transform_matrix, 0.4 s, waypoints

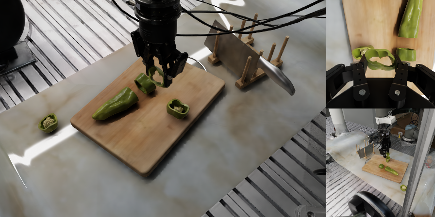R 541 50 119, -9 6 -99, 99 13 -9, 49. Camera 136 399 712, 45 -40 -80, -65 -76 1
matrix: -0.120 0.988 -0.095 0.541 0.990 0.125 0.059 0.050 0.070 -0.087 -0.994 0.119; gripper: 0.049

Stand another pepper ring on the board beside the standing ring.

matrix: -0.120 0.989 -0.090 0.540 0.987 0.129 0.096 0.051 0.106 -0.078 -0.991 0.125
